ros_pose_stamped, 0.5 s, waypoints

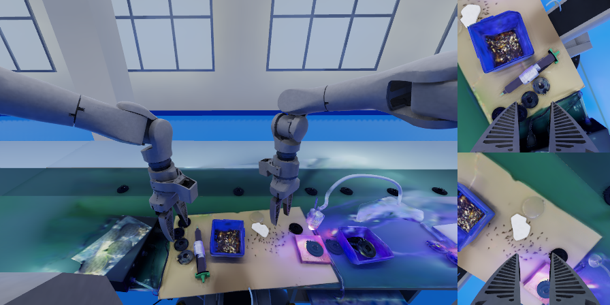R 240 -158 91, -5 -5 -100, 64 -77 0, 61. L 174 194 102, -3 -6 -100, -92 38 0, 61. Base. Camera -243 25 602, 89 0 -46, 0 -100 0
right_pose: {position: {x: 0.2400, y: -0.1577, z: 0.0905}, orientation: {x: 0.940, y: 0.340, z: -0.031, w: 0.013}}
right_gripper: {position: 0.0606}
left_pose: {position: {x: 0.1738, y: 0.1937, z: 0.1024}, orientation: {x: 0.556, y: -0.830, z: 0.017, w: 0.030}}
left_gripper: {position: 0.0612}
base: {forward: 0.0000, left: 0.0000, turn_left: 0.000}

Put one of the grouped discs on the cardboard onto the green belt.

right_pose: {position: {x: 0.2398, y: -0.1577, z: 0.0905}, orientation: {x: 0.940, y: 0.340, z: -0.032, w: 0.013}}
right_gripper: {position: 0.0607}
left_pose: {position: {x: 0.1738, y: 0.1937, z: 0.1025}, orientation: {x: 0.556, y: -0.830, z: 0.017, w: 0.030}}
left_gripper: {position: 0.0627}
base: {forward: 0.0148, left: 0.0026, turn_left: 0.000}
